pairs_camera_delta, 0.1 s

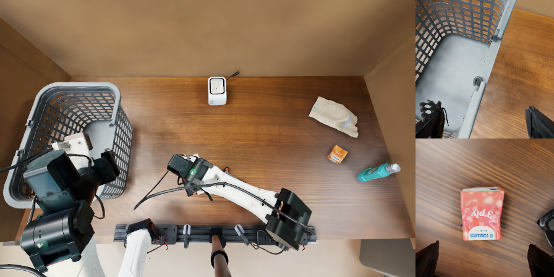R -28 172 776, -1 29 96, 92 -38 12, 77. L -297 55 538, -24 -39 89, 94 -31 12, 72. Camera 885, 0 -36 -93

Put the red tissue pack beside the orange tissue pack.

R: position x=-2 y=+7 z=+20 rotation rx=-0.1 ry=-0.2 rz=-0.1 grip=+1 | L: position x=+0 y=+0 z=+0 grip=-1
